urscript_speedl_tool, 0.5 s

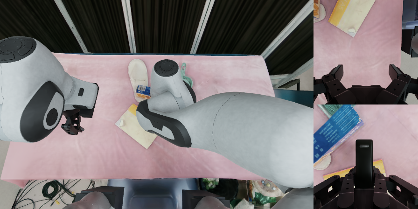R 27 726 274, -2 100 -1, 61 0 -79, 26. L -237 549 180, -2 100 -2, -7 -2 -100, 85. Camera 841, 2 92 38, 100 -2 0

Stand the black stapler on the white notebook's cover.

speedl(in_tool([-0.109, -0.007, 0.044, 0.00, 0.00, 0.00]), a=5) # right
rq_move(254) # right
speedl(in_tool([0.000, 0.000, 0.000, 0.00, 0.00, 0.00]), a=5) # left
rq_move(0) # left
